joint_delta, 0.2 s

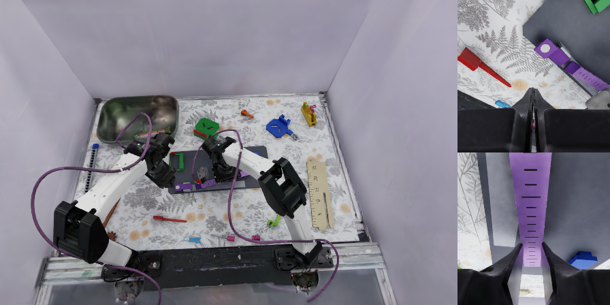R joints 41 124 95 -61 2 -63, 324 -76 30, 2 -3 -100, 97 24 1, 23. L joints -25 92 74 -67 -6 -73, 260 167 122, 13 5 -99, 74 -67 6, 0. Camera -81 -27 966, 48 -3 -88, -4 -100 1

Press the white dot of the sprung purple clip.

R500500498497499502477 L523538485526538379500
